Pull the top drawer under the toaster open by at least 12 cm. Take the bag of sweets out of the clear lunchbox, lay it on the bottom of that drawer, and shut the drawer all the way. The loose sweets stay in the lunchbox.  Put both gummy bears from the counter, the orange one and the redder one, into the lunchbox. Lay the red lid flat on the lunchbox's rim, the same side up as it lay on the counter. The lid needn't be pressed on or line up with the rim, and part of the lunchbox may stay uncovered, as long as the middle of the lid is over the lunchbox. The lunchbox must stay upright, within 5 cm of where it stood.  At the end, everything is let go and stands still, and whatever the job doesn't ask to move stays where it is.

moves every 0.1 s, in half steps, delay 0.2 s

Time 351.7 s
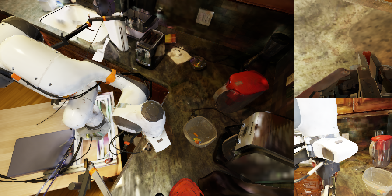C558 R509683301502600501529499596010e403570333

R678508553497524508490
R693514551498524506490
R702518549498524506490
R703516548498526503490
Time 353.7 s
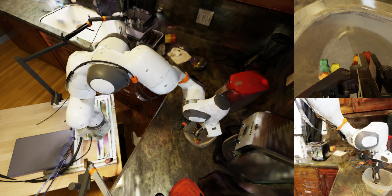C558 R573710322498600499554502584010e473583336

R500492500500506496490
R497492501502506497490
R496494500
R493494500
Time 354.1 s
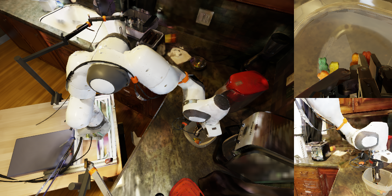C558 R574710322499600500556501583010e473583336

R493494500
R494494501
R496496502
hold
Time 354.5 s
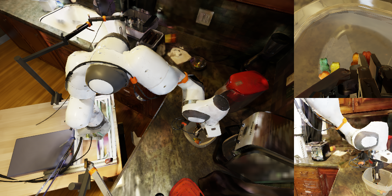C558 R574710322500600500557500582010e472583335

hold
hold
hold
hold
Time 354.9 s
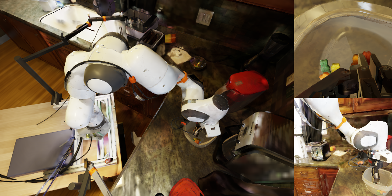C558 R573709322500600501557500582010e472582335

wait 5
R503502499499500502521
R503502499499500502521
R503500499499500502520
R503500499499500502511
R503474499
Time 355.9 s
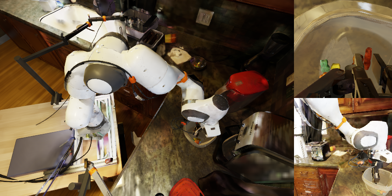C558 R573709322500600501557500582024e472582335

R503448499
R500408500
R494374498
R486360496
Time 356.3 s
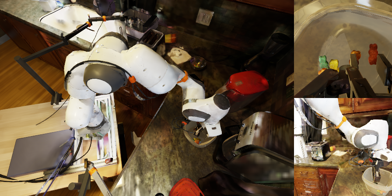C558 R575707322501600501557499582031e471582335

R480362490
R463396469493486503500
R449430450491472503500
R422468421486450503500
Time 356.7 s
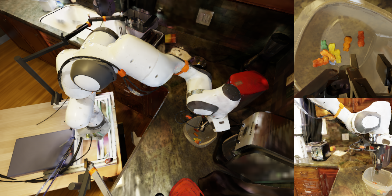C558 R575688323501600502557498582031e464577335

R398490396485434505500
R382502381483422504500
R377504373483416501500
R384506370484412499500
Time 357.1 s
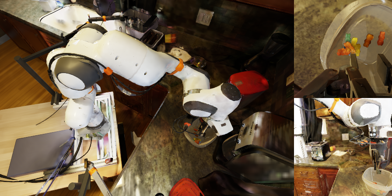C558 R567682312500600497537503593031e456574333

R388510371485410497500
R401516369485408497500
R410522366483408496500
R425528366483410496500
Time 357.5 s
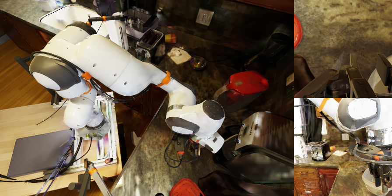C558 R552684291503599490496510599031e446571330

R435532368482412498500
R452528393486428500500
R466524416488440500500
R485516453493462500500
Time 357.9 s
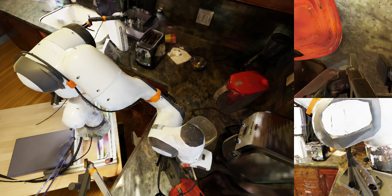C558 R542688269510598486456517588031e442570327

R498512477496476500500
R503508492498486499500
R504506498498490499500
R504506498498494499500
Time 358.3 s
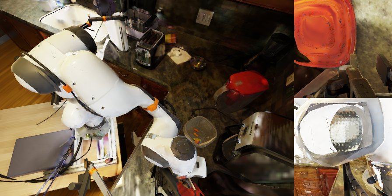C558 R538690261512598484440520578031e442570326

R502506497
R501506498
R501504498
hold
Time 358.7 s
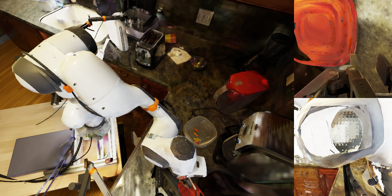C558 R539691261512598484439521576031e442570326

hold
hold
hold
hold
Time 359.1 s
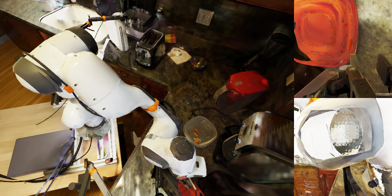C558 R539691261513598483438521576031e443570326

hold
R496518488
R490536472501502498500
R490570460
R492598454
R499602461
R505596467
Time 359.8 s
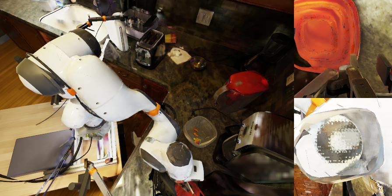C558 R537696258514598484439521576031e446571325

R508572477
R513548484
R515530488
R516522489
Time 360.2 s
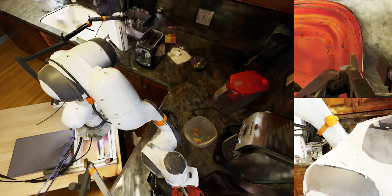C558 R536710254513598484439521576031e457575322

R513514491
R510508492
R509504494
R508502495
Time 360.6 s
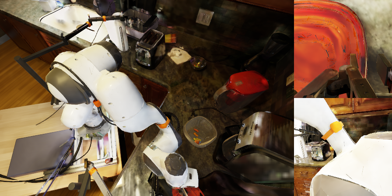C558 R537713253513598483439521576031e460577322

R509502497
R507502497
R504504498
hold
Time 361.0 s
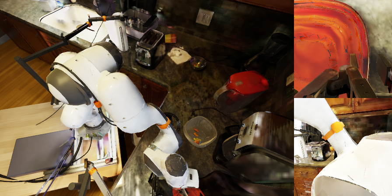C558 R538713253514598483439521576031e461577321

hold
hold
hold
hold
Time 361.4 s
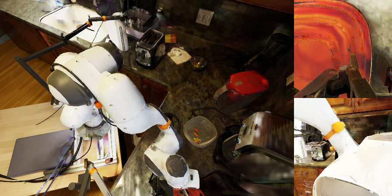C558 R539713252514598484439521576031e461578321

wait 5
R499502502501502503469
R499502502501502503469
R499502502501502503473
R500500500499502502483
R499494502500502500490
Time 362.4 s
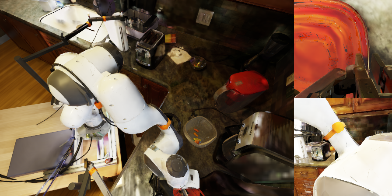C558 R538714252513598484439521576014e461578321

R499494502500502500491
R499494502500502500491
R499494502
R499494502
R499494502
R499494502
R496474507
R492454512
R476430534
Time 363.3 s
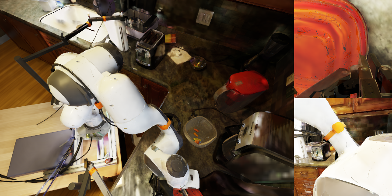C558 R538714252513598484439521577009e461578321

R464408555
R455390585
R452380607
R461376627502502497491
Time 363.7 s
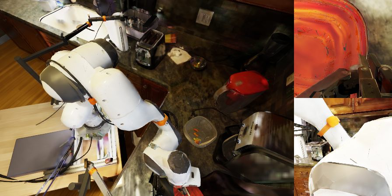C558 R537707255511598483439520577009e455575323

R470374638503504495491
R488384647502506494491
R501394650499506494491
R519418648499506494491
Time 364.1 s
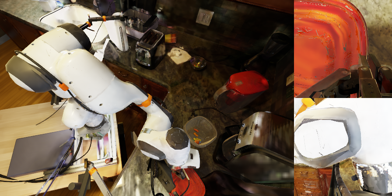C558 R534691271510598484441519578009e437569328

R533440640498506496491
R549466631499506497491
R561482623
R573490619497506501491
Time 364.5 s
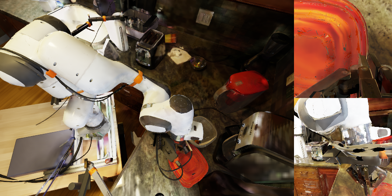C558 R538680294511598484444520580009e426568332

R583494618497506501491
R590500618497506501491
R595502618499506502491
R588504607499506502491
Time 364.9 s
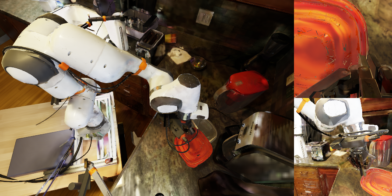C558 R548678313512598483446521582009e431568334

R581504595500506500491
R562522566
R543538540
R526546519
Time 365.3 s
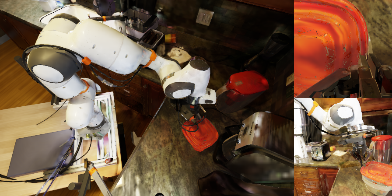C558 R559679330511598482448521583009e441569336

R519546507
R518536505
R517528504
R516516501
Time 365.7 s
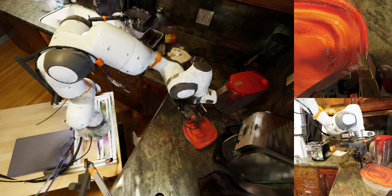C558 R561687333508598483449519584009e448571337

R514504500
R513498499499500494491
R513494499499500494491
R513494499499498494491
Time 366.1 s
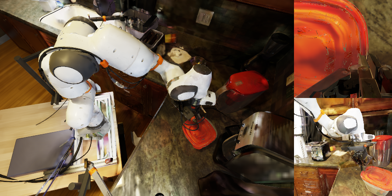C558 R562690333508598483449519584009e451572338

R513494499499498494491
R511494498
R508496498
R504496498
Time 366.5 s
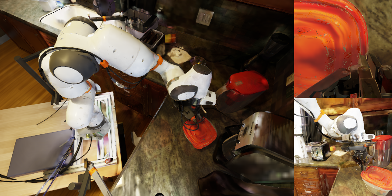C558 R563690334509598483449519584009e451572338

hold
hold
hold
hold
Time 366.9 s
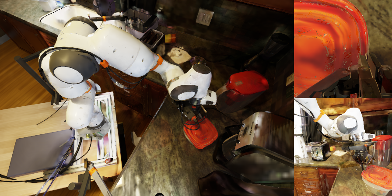C558 R563690334510598483449520584009e451572338

R498500499500500500521
R498500499500500500521
R500498500500500500520
R500498500500500500511
R498478503
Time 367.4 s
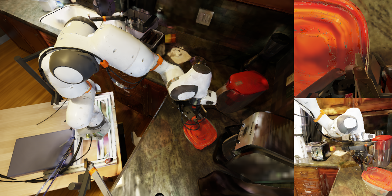C558 R563690333510598482449520584023e451572338

R493460507
R489430514
R479406518
R473384528
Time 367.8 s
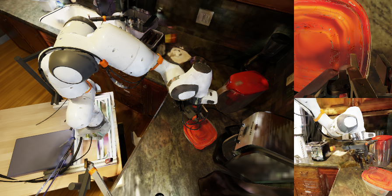C558 R565687333512598482449521584030e449571338

R468372534
R468390534
R469412533504500505500
R474452526506498506500
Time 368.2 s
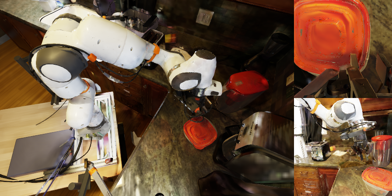C558 R564671335513597480450524583030e442569337

R479480522505498508500
R480498520505498508500
R483502520505498508500
R484502521505498508500
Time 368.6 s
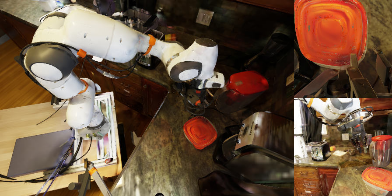C558 R563662336514597480451524584030e437568337

R484502521505498508500
R488500518506498506500
R492498512504498505500
R498498503
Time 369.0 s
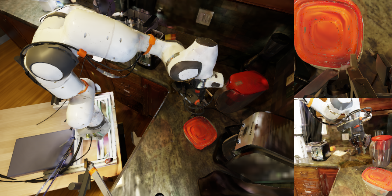C558 R561663337512597481451522584030e437568338

hold
hold
hold
hold
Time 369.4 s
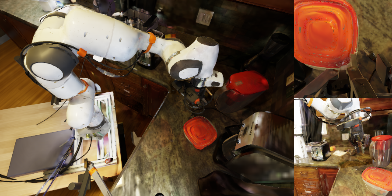C558 R560663339510598482450521584030e437568338

hold
hold
hold
hold
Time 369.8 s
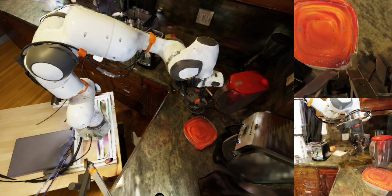C558 R560662339510598482449520584030e437568338

hold
hold
hold
hold
